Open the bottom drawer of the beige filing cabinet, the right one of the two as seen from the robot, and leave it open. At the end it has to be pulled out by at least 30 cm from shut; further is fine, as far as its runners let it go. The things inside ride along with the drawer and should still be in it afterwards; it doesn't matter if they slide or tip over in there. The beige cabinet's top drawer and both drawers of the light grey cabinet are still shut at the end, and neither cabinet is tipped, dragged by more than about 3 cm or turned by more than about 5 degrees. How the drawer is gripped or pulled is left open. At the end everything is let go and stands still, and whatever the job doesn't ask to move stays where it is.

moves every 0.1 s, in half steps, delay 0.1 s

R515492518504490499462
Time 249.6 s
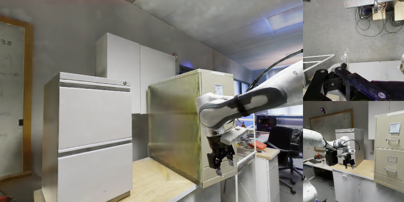C497 R576572413527596500417523450082e613493307

R528486536507482495462
R552474566512466493464
R569466588515456490474
R579460599517450489482
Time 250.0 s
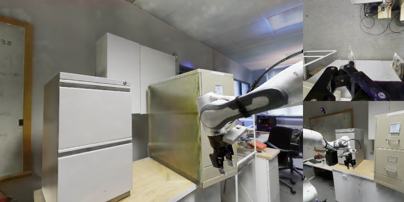C497 R580570418529596506423527443058e613493308

R583456604517448489491
R581454604517446489500
R579452603519446489500
R577452604519446489500
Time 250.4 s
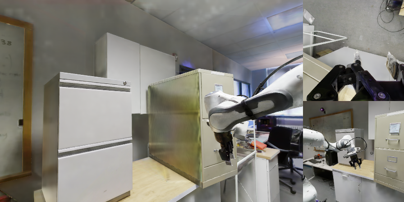C497 R592566434530593522441536428044e615493308

R577454604519444487500
R576458606519444487500
R576460608519446487500
R573466612519446487500
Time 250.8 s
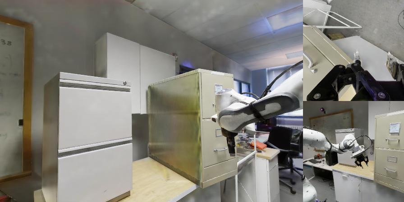C497 R603560449526589538464546419044e617493309

R573470616518446485500
R570474621519446482500
R565476625519446482500
R557482630518446485500
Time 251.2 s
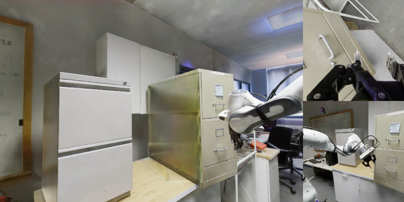C497 R614556464519583553489555417044e618493313

R549488633517446487500
R539498639519446487500
R531506636518450485500
R519504608514464486500
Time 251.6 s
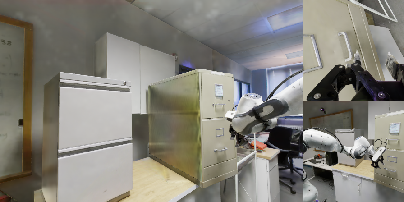C497 R623556481506577563514562423044e617493324

R507510593513470484500
R495514585514470486500
R492516571513474489500
R494514558511480490500
